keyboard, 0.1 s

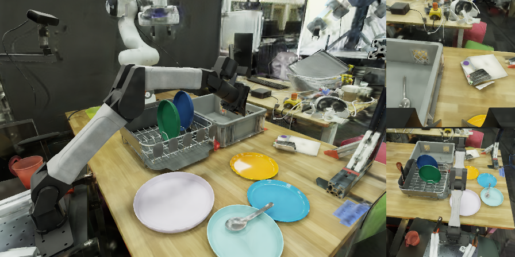R 171 307 777, 64 53 55, 66 -2 -75, 30. Camera 487, -2 42 91, 100 4 0

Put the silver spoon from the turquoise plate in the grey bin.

> d3 f7 s26 k2 e2 j2
